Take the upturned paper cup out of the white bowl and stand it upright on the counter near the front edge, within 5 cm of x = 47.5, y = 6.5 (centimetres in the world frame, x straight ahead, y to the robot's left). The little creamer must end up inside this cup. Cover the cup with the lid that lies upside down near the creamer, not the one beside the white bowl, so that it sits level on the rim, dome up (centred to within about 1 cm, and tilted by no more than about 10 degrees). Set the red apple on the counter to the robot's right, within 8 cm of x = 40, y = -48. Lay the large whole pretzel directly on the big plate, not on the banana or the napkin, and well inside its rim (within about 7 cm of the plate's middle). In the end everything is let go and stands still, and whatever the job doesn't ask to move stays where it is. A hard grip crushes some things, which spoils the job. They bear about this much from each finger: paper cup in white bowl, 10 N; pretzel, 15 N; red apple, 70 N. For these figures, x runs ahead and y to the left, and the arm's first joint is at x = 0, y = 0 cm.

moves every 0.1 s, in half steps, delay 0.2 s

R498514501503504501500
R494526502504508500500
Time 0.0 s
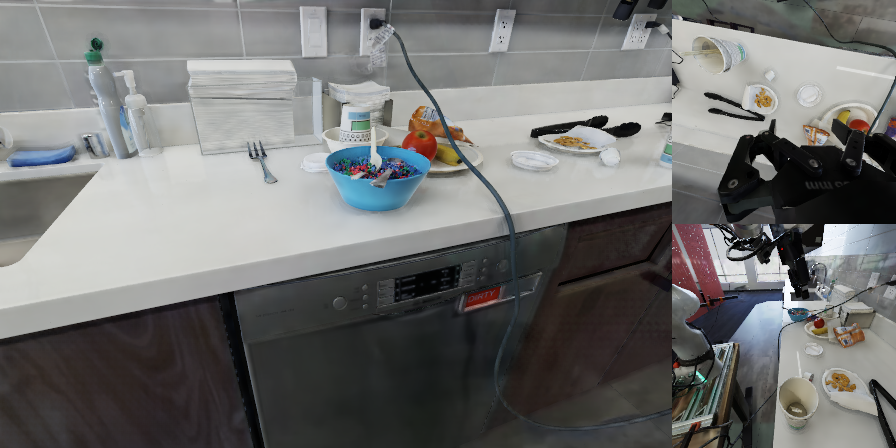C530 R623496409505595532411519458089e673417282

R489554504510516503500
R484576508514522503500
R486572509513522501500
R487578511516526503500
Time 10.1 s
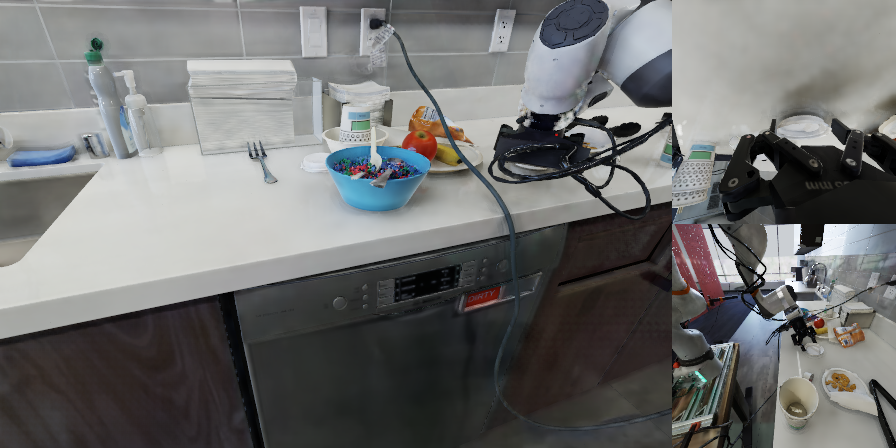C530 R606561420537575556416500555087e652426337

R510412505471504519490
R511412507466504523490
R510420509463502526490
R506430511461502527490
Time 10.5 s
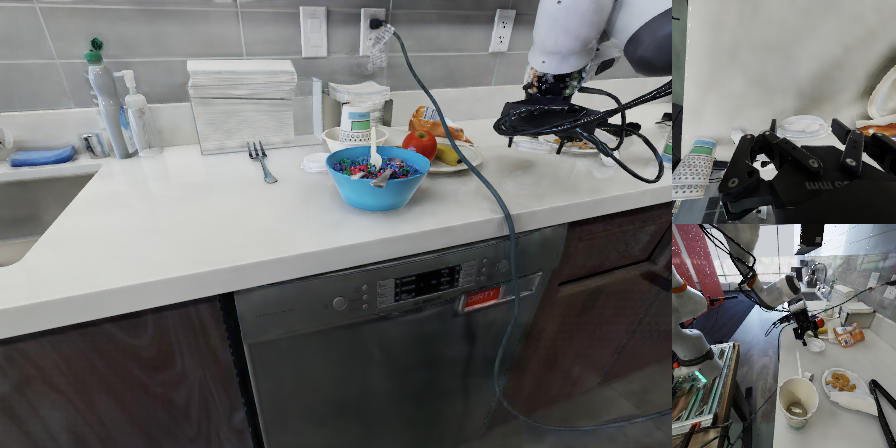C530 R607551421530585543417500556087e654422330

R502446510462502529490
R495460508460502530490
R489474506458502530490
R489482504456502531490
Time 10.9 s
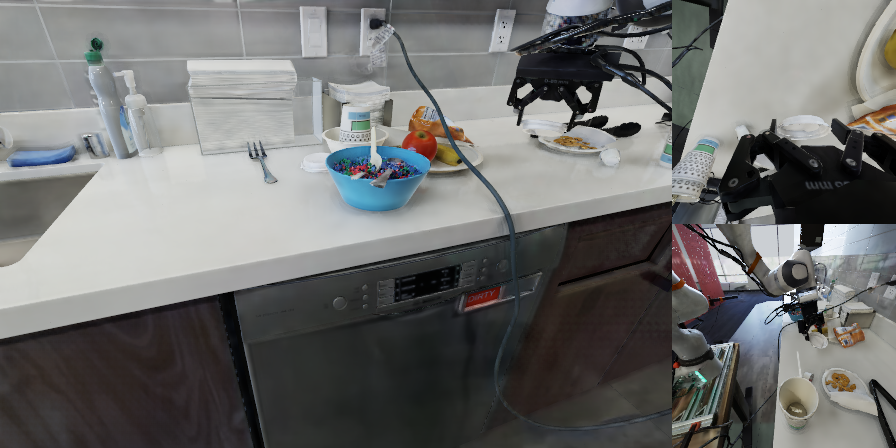C530 R608543424516596524418499557087e657420325

R488488502452502531490
R484492502450500531490
R478492504449500534490
R474492505449500536490
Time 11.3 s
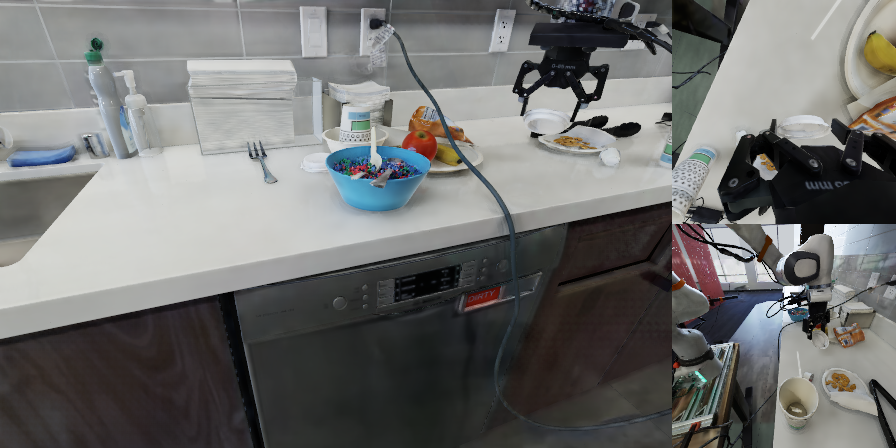C530 R610540425502600505419499559087e660421328

R472490504447500536490
R472488504447502536490
R470488505447502536490
R470490507448502538490
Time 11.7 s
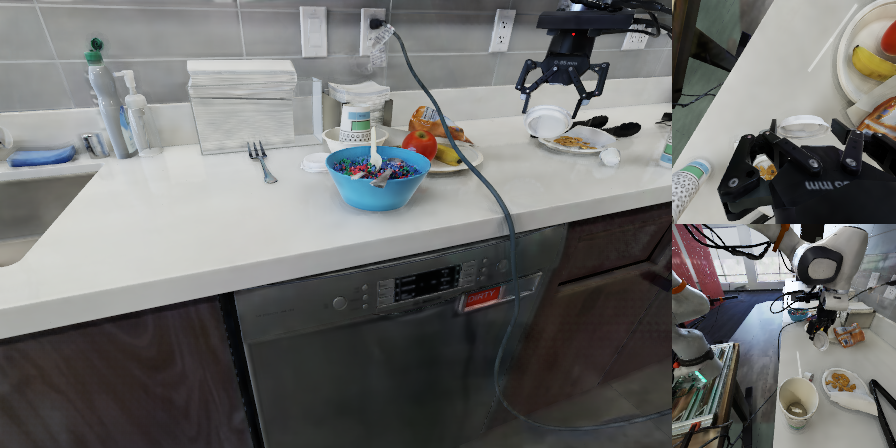C530 R611539426487598483420500560087e665425338

R470492507449500540490
R471494509447500541490
R474494510447500541490
R474494512447500541490
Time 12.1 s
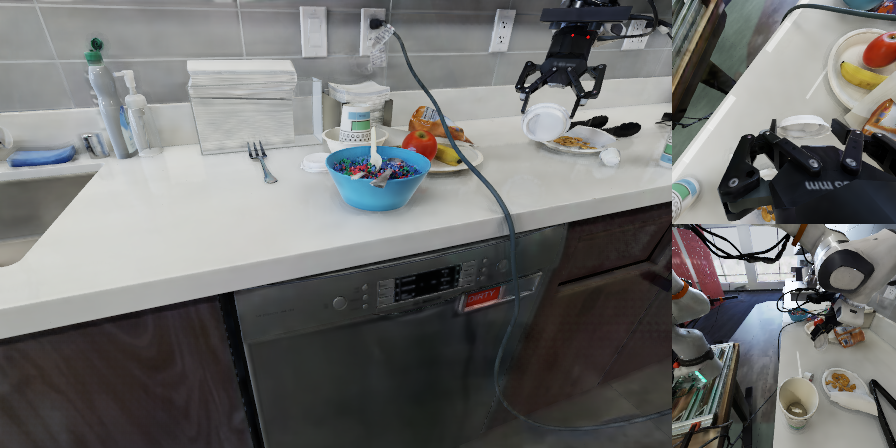C530 R610539427471588462420500561087e671434349

R475494513449502540490
R475494513449502540490
R477492513449500540490
R478490515449500540490
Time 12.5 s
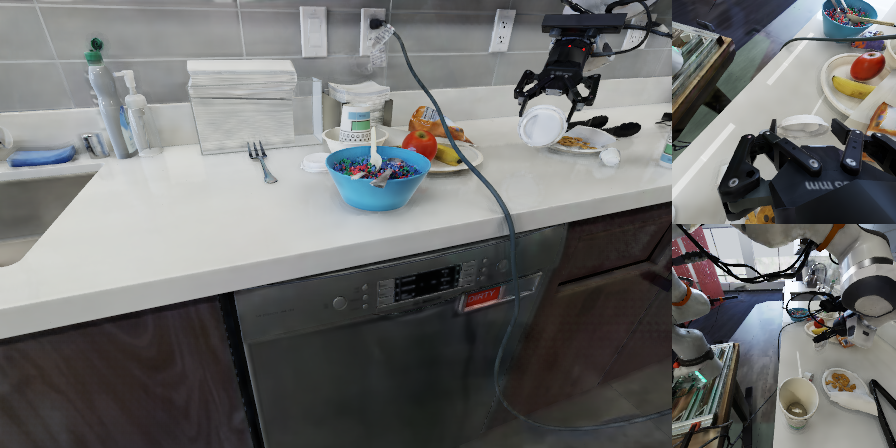C530 R610541428456571445422500562087e677447361

R480490514452500537490
R480490516453500534490
R480490514461498527490
R479490512469498520490
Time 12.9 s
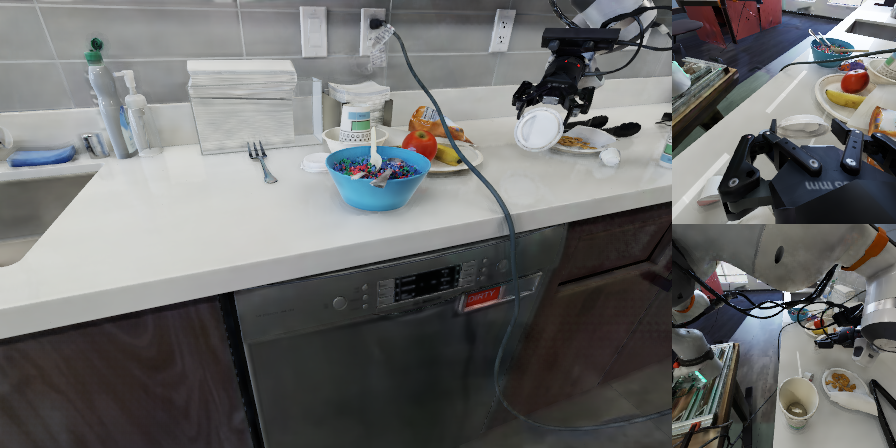C530 R610541429445551434422499563087e681460370

R477486506478498510490
R475482503484496504490
R477476500489496500490
R478474498491496499490
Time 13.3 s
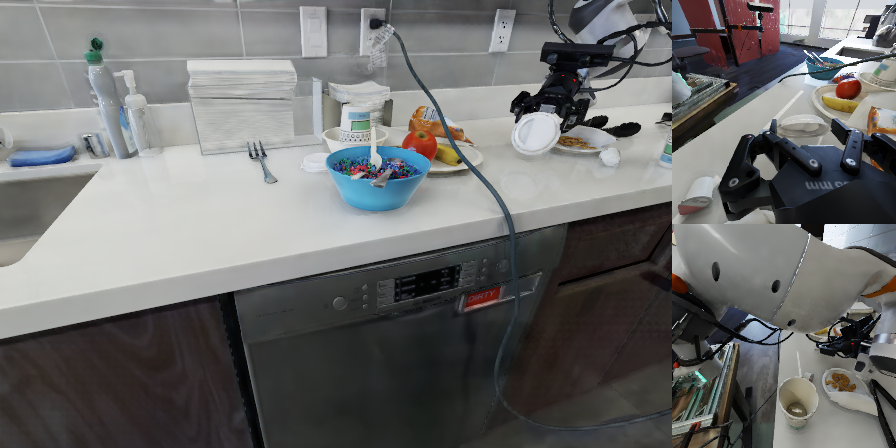C530 R610543431440537429423497564087e681473375

R481476494491496499490
R485484495493496498490
R492494496495498498490
hold
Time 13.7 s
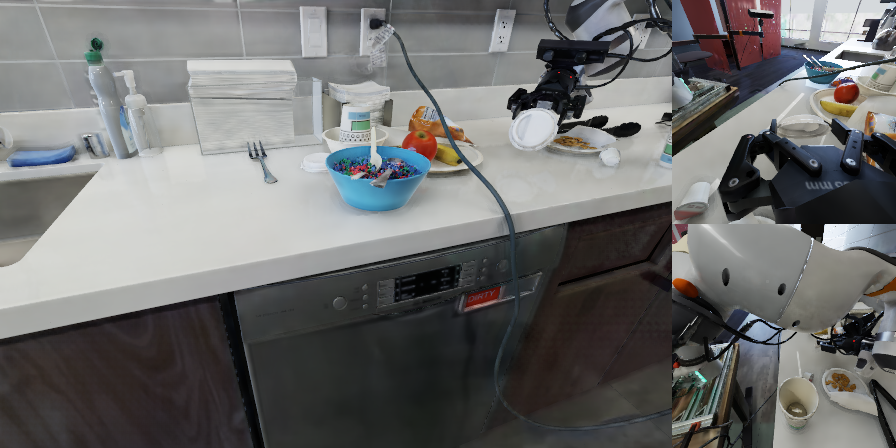C530 R607540431441535427422499563087e679474375

R503504501
R504502500
R504500500
hold
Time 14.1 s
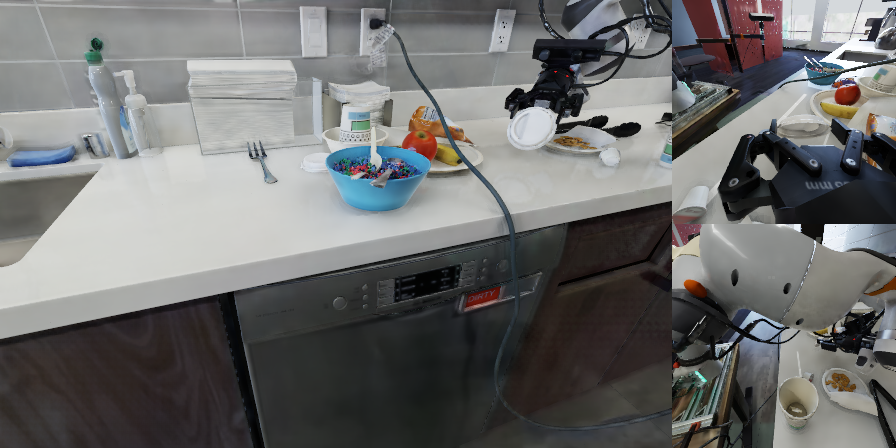C530 R607540431442534427422501562087e678475376

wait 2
R499504498
R499508498
R499518498
R499528498
R499534498
R500536500
R499530503
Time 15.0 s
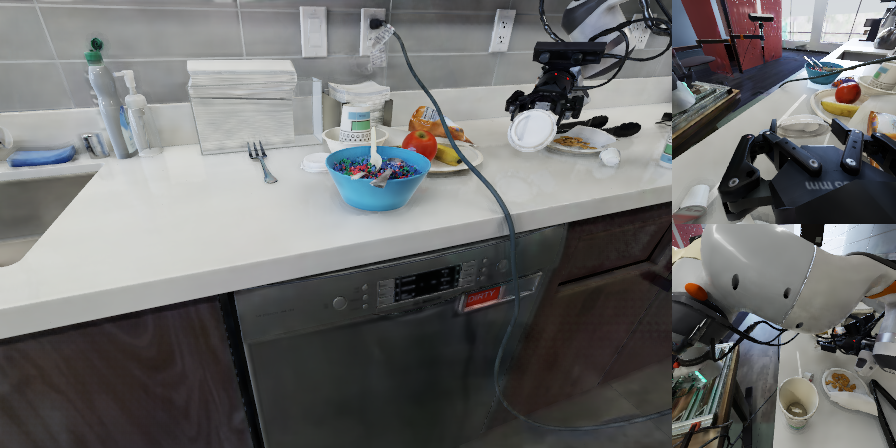C530 R607542431441533426422501563087e678476376

R498526505
R498520505506500500514
R498516505507498502500
R498514507507498502500
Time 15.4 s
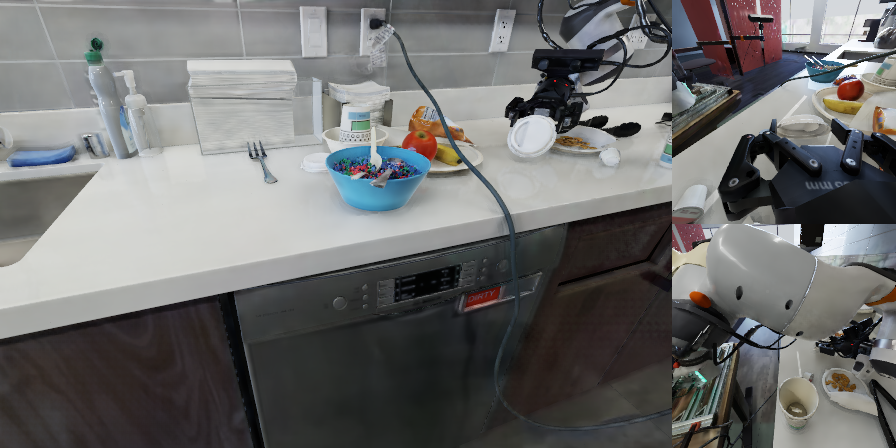C530 R608544430441532426422502563087e678478377

R498514507506498500500
R498514505506498500500
R498514505506498500500
R500514504
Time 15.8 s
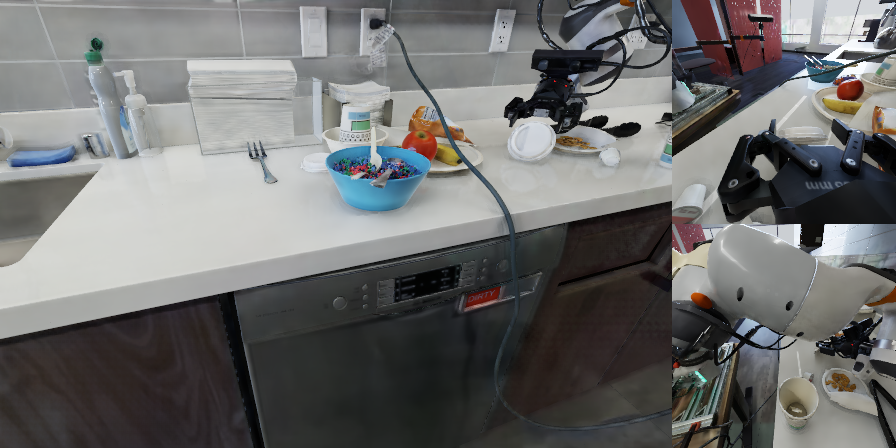C530 R607544430441532426422502563089e678478377

R500512504
R501510504
R501506502
R501500502503502497500
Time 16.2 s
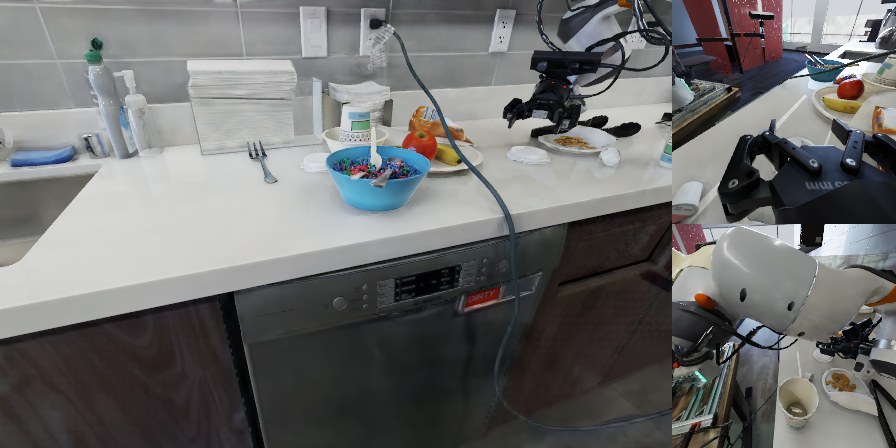C530 R607545431442533426422500562089e677479377

R501496502505502496500
R505490502512500491500
R506484500518500485500
R508480497526498478500
